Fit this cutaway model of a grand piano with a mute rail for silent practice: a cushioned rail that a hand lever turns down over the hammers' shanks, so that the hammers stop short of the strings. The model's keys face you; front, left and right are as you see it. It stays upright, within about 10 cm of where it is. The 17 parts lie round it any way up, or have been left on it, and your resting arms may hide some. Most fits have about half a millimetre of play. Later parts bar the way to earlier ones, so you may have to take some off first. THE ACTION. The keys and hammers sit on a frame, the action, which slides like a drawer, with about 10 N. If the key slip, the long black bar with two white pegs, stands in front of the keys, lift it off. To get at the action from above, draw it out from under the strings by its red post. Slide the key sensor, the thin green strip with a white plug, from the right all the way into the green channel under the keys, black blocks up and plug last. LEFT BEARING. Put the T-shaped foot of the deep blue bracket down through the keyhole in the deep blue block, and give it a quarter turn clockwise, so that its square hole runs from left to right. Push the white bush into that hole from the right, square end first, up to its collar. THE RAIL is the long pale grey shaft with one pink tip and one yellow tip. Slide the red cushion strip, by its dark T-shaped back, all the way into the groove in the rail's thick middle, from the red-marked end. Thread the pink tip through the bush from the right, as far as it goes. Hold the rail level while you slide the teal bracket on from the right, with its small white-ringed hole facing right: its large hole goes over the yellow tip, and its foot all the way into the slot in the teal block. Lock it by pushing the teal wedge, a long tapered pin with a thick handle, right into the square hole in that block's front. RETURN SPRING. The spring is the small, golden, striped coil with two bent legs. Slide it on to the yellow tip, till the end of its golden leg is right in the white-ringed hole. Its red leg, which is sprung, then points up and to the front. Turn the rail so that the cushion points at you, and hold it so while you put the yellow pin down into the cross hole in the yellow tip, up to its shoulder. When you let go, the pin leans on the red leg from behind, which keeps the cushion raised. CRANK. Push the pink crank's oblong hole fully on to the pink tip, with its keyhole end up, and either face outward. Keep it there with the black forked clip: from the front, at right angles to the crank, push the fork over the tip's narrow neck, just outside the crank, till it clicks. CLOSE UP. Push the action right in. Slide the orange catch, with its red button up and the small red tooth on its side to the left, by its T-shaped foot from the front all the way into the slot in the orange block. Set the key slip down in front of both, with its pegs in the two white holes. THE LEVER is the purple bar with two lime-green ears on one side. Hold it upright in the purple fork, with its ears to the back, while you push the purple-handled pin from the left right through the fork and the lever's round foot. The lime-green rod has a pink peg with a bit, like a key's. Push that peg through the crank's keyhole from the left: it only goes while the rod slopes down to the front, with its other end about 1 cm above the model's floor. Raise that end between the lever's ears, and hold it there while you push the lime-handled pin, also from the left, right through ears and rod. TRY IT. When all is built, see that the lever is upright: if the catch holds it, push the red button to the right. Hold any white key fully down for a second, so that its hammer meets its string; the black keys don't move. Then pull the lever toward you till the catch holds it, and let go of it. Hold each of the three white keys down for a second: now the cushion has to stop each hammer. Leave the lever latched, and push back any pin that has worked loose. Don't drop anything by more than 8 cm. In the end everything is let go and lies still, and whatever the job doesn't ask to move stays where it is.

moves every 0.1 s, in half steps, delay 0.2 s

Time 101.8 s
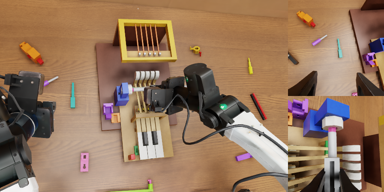C569 R548681308446575538490450586017 L477656288517578560598485491049

R460504494
R450506493
R455506491
R480502496
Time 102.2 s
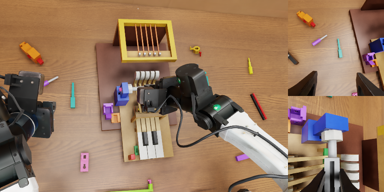C569 R544681308447575539490449585017 L477656288517578560598485491049

R484500496498500502490
R485500494
R485500494
R485500492
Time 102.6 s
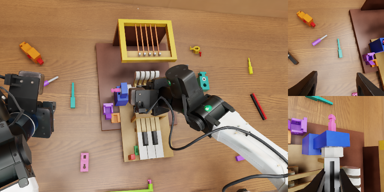C569 R539681307447575539491449586017 L477656288517578560598485491049

R485500492
R485500492498496504490
R485500492498496504490
R490502495
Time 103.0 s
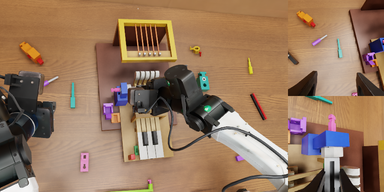C569 R539681307447575539491449585017 L477656288517578560598485491049

R496502498498498504490
R502504500
R504504500498500502490
R504504500
R504504500
R504504500
R504504500
R504504500
R504504500
R502504498
R502504498
R502504498
R502504498
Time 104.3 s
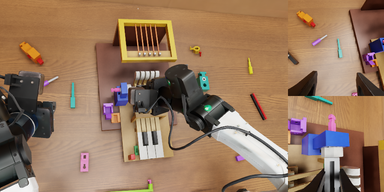C569 R539681307447575539491449586017 L477656288517578560598485491049

R502504498
R502504498
R502504498
R502504498
R502504498498500500533
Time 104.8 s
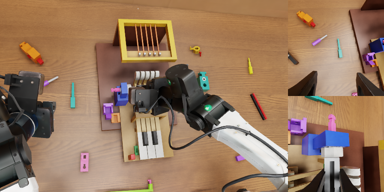C569 R539681307446575538491450586017 L477656288517578560598485491049

R502504498500500500533
R504506496498500498524
R509508495
R508508497
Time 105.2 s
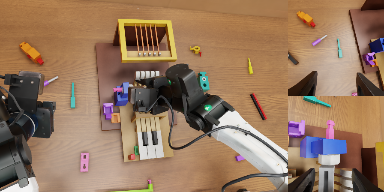C569 R538680308445574539492449586049 L477656288517578560598485491049

R508506499
R506504499
R504504498
R517468492
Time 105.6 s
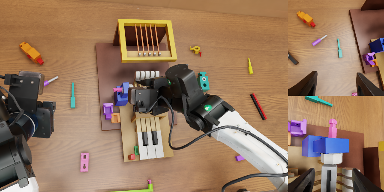C569 R539681307445575538492450586049 L477656288517578560598485491049

R532434483504500500500
R529378493512502505500
R521328508517502510500
R541362547512514505500
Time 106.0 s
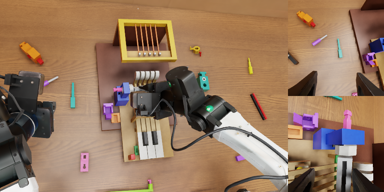C569 R543682303449580533489456589049 L477656288517578560598485491049

R571414576506526501500
R600468583497536494500
R608492580493538491500
R611504576493540491500
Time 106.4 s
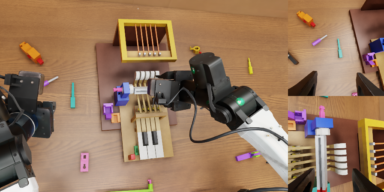C569 R553667308454581537498457590049 L477656288517578560598485491049

R613504574493540493500
R616504568493542493500
R618506563493542493500
R621508555491542493500
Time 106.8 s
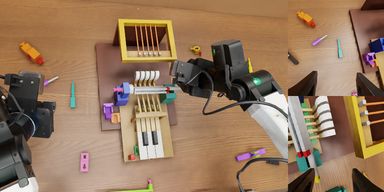C569 R572671318467587537515466593049 L477656288517578560598485491049

R624510549491542493500
R626510543491542493500
R629510536491540493500
R630510528491540493500
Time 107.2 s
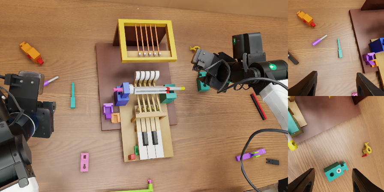C569 R593677324480592534535475590049 L477656288517578560598485491049

R632510522489540493500
R631510512489542493500
R632510508489542493500
R633510498488542495500
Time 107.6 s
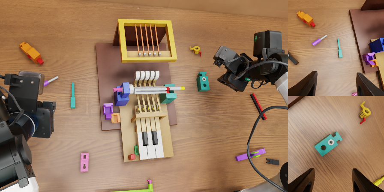C569 R614682325489596526554483583049 L477656288517578560598485491049

R633512494488540495500
R632514484486540495500
R629514477486540495500
R626516469486540495500
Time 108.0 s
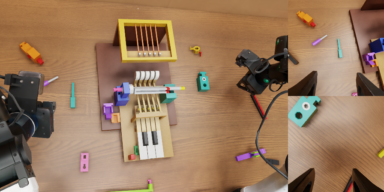C569 R636687322496598517571491569049 L477656288517578560598485491049

R626520465486540495500
R619526458486538497500
R613532455488536497500
R579540472492526495500
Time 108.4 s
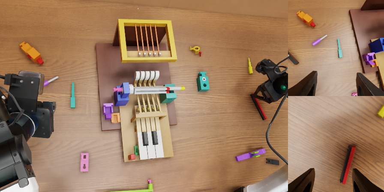C569 R658694313497600505587500550049 L477656288517578560598485491049

R550544487496516496500
R524544499498508496500
R508544497
R504528498
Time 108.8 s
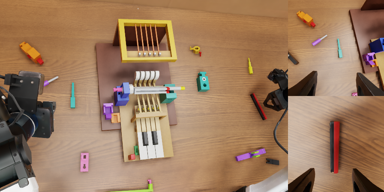C569 R668700309499600501592501540049 L477656288517578560598485491049

R504514498
R506504503
R506504503
R506504503
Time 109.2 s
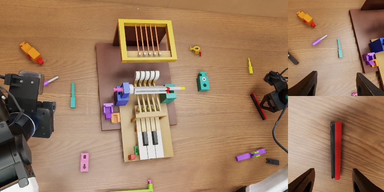C569 R667704308498600500592502539049 L477656288517578560598485491049

R506504503
R504504500
R504504498
R502502498
hold
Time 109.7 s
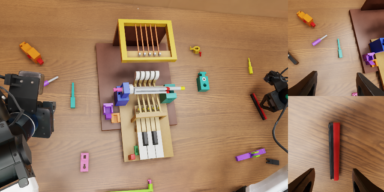C569 R668704309499600501592501539049 L477656288517578560598485491049

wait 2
R500512500
R500524502
R500532500
R500534498
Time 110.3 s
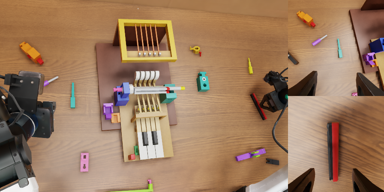C569 R668706309500600501592500539049 L477656288517578560598485491049

R500532498
R500530498
R500530498
R500530498
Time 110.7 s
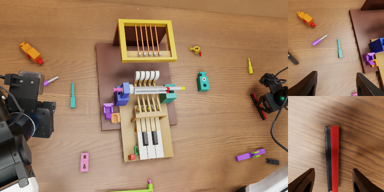C569 R668712309499600501592500539049 L477656288517578560598485491049

R500520498
R500508498
hold
hold
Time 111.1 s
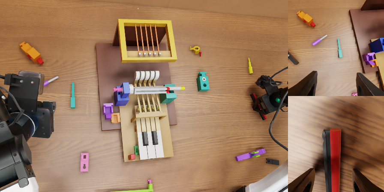C569 R668716309499600500592501539049 L477656288517578560598485491049

hold
R502498500500500500460
R502498500500500500460
R502498500500500500471
R502498500500500500483
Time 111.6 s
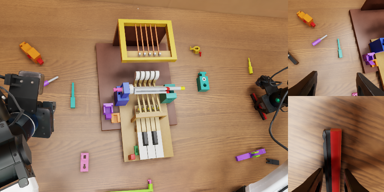C569 R668716309499600500592501539017 L477656288517578560598485491049

R502498502500500500483
R502498502500500498483
R504498502
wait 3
R494456517506496497490 L539498474498506482500
R487414531513494495490 L580498450494512465500
R451400549519486496490 L611484435491516449500
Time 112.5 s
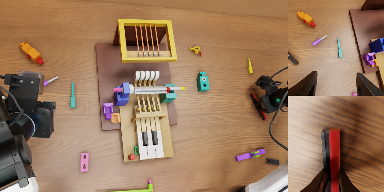C569 R668716308499600499592501539017 L478656287519579559598484491049

R415394568525478495490 L625476435490516439500
R384402568524472499490 L627468437489516431500
R373416561524470504490 L625462437488516426500
R372424551523472506490 L625460439486514426500
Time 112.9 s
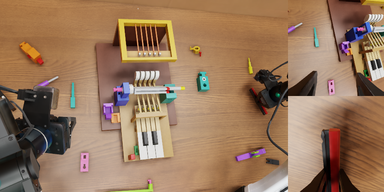C569 R660707313501600502589498546017 L492653278539576553592462487049

R369424545523472508490 L627460443485512428500
R362422534523472510490 L610480465488508444500
R359422525523472512490 L590500487488504461500
R358422513523472514490 L564518501485498472500
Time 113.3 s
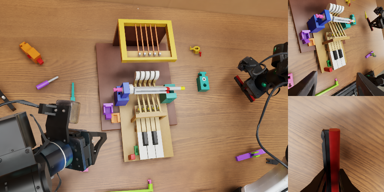C569 R641699321499599511579494560017 L510648269564562545574435483049

R355424503520472516490 L546528501480496480500
R354430491518470516490 L525524495481494486500
R353434481516470518490 L511518493485494492500
R354436471516470518490 L505514492490496497500
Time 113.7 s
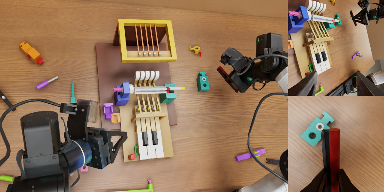C569 R616688325492598520567490574017 L521648270573554543565426483049

R357436465516470520490 L505514494494500497500
R358436457518468520490 L503512494
R358438451516468522490 L503512494
R362442439514466522490 L503510494
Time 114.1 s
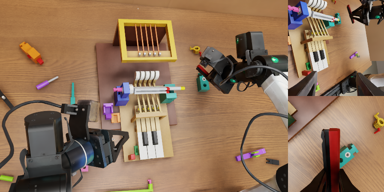C569 R597682322484596524555488583017 L521649270572554542564425486049

R364446432514466524490 L502506496
R371448422512466523490 L502502496
R374448415510466523490
R379450407509464525490
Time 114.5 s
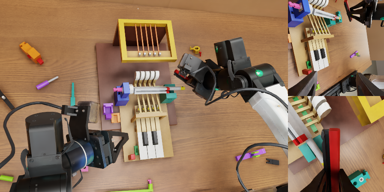C569 R573675312470592527537485591017 L521650270573555542564424488049

R384452399507464525490
R393454390505464525490
R397454385503462526490
R406456378503462526490
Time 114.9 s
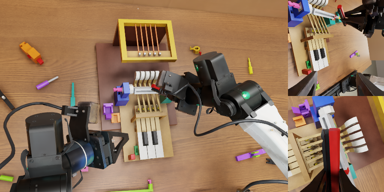C569 R556670301459588526522483596017 L521650269573554541564424487049

R413456372501462526490
R430460380500466524490
R443464393498470522490
R467474430496480516490
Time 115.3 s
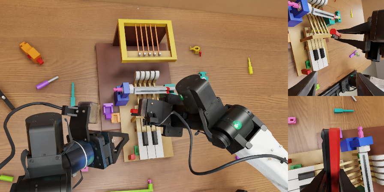C569 R541665283446582519504480598017 L521650269573554541564424487049

R484480456497488512490
R495484475497494508490
R496484477497496508490
R496484477499496508490
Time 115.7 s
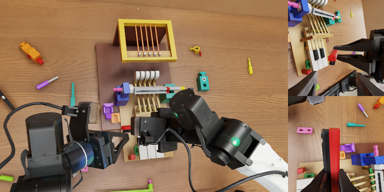C569 R535663275441579514497481598017 L521650269573554541564424487049

R496484477499496508490
R496484481499496508490
R497492490
R499500494
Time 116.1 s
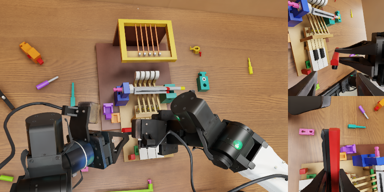C569 R535661273438578513496481598017 L521650269573554541564424487049

R498502496
hold
hold
hold
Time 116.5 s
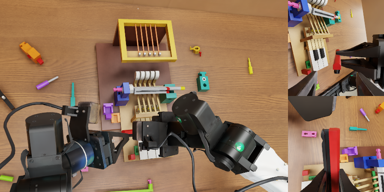C569 R535661272438577512496482598017 L521650269573554541564424487049

hold
L504502500
L506504501498502498500
L508508501498502496500
L510510503497502494500
L515512506496502496500
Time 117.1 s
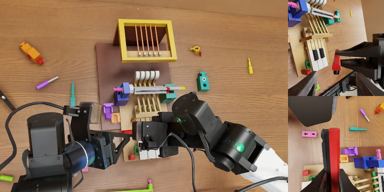C569 R535661272438577512496482598017 L522651269574554541563424485049

L521512508494500495500
L521514508492496497500
L515518508490494497500
L509516509490492499500
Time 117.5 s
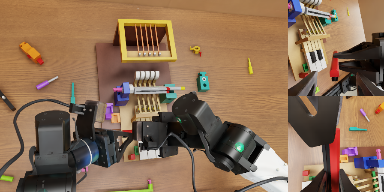C569 R535661272438577512496482598017 L525652270576552539561423481049

L507516511492492501500
L507514511494492501500
L507516511494492501500
L505516511492492501500
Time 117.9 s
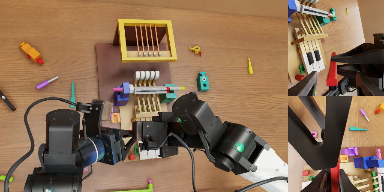C569 R535661272438577512496481598017 L528654271577551539561423482049

L499512508492492501500
L495508506494492501500
L495508506494492501500
L495506506496494502500
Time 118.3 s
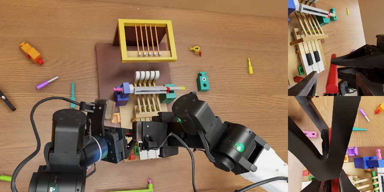C569 R535661272438577512496481598017 L529655272577551539561422483049

L495504506496494502500
L495504506
L498502504
hold
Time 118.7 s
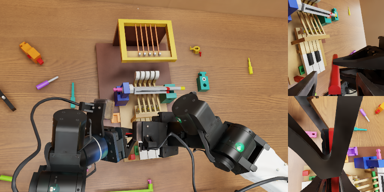C569 R535661272438577512496481598017 L529656272576552539561422485049

L500500502500500500460
L500500502500500500460
L500500500500500500473
L500498500500500500488
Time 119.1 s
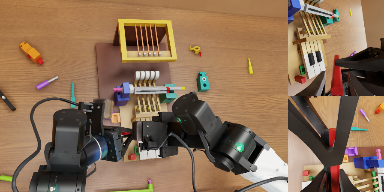C569 R535661272438577512496481598017 L529656273575553540562422487020

L500500500500500500489
L500500500500500500489
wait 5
R500500502500500500533
R500500502500500500533
R500500502500500500524
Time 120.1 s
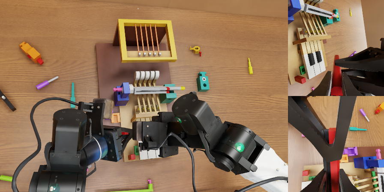C569 R535661272438577512496481598025 L529656273575553540562422487012

hold
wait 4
R520460500502500502500
R540422498506498505500
R558416500521478514500
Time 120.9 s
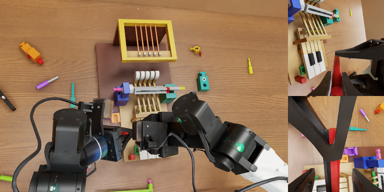C569 R536661272439578511495483598049 L529656273575553540562423487012

R566430505536456522500
R554466502548440523500
R537498494554428520500
R495534491543438515500
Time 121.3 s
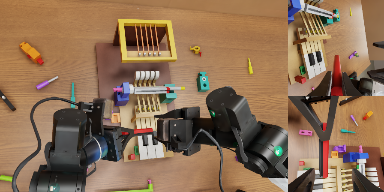C569 R546647275430569517488465593049 L529656273575553540562423487012

R465554490529452509500
R459554486514470503500 L500494496525512511490
R467552485502482498500 L501492492550524523490
R482542484496488498500 L499494492569532533490
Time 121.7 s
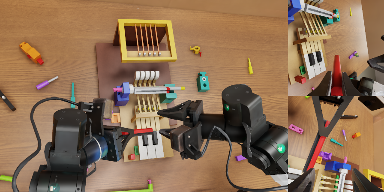C569 R545648277421560515473444578049 L529656273575553540562423486012

R491536487492492495500 L499502492574536540490
R497534490490494495500 L496508496574536544490
R497532490490496495500 L496508496575536548490
R497530490492496495500 L496506498577536548490
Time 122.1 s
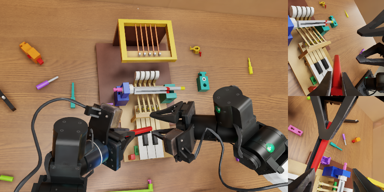C569 R542651276420559513470442576049 L529654271574549546567445451012

R497530490492496495500 L498506498577536550490
R497526490492496497500 L498506498577536552490
R499518494494496497500 L496506498577536552490
R498506496 L494506497577534552490
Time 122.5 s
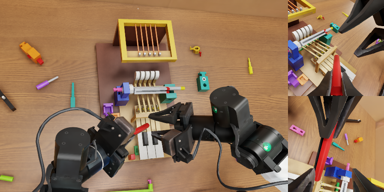C569 R542653275421560511468444577049 L529653270572546552564485424012

L496508498577532554490
L498508500575532554490
L496512502573530556490
L496514504550520541490
